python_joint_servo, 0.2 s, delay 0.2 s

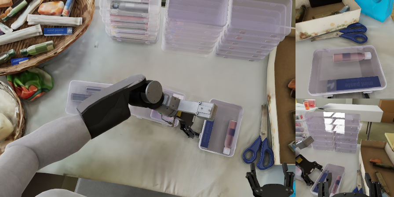R joints -68 12 33 -127 28 -9 32, 259 -318 221, 92 26 -28, 28 -96 0, 70. L joints -25 7 54 -69 11 22 -51, 361 -144 17, 0 -67 -75, -100 2 -2, 70. Camera 166 -34 1118, 20 6 -98, 27 -96 0
right.servo_j([-1.189, 0.208, 0.584, -2.210, 0.497, -0.162, 0.555])
right.gripper.move(0.070)
left.servo_j([-0.444, 0.121, 0.937, -1.198, 0.195, 0.386, -0.884])
left.gripper.move(0.070)

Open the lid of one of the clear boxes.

right.servo_j([-1.186, 0.204, 0.586, -2.210, 0.495, -0.159, 0.559])
left.servo_j([-0.464, 0.142, 0.953, -1.278, 0.166, 0.457, -0.896])
